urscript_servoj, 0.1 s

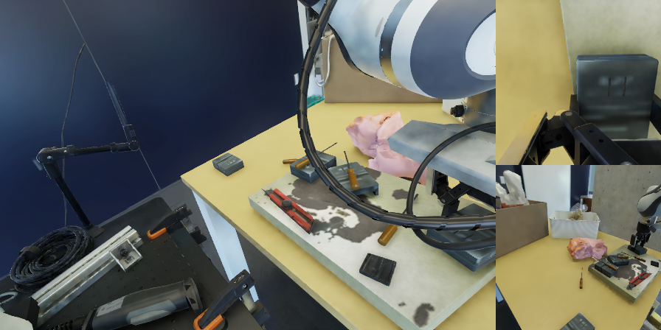R joints -18 48 -9 -88 10 136 -17, 636 -302 62, 0 0 -100, 26 97 0, 66. Camera 294 -361 377, 39 78 -49, 81 -55 -22
servoj([-0.3123, 0.8422, -0.1625, -1.5320, 0.1824, 2.3710, -0.2923])
rq_move(61)

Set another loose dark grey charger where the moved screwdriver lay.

servoj([-0.3123, 0.8424, -0.1623, -1.5312, 0.1816, 2.3710, -0.2923])
rq_move(160)
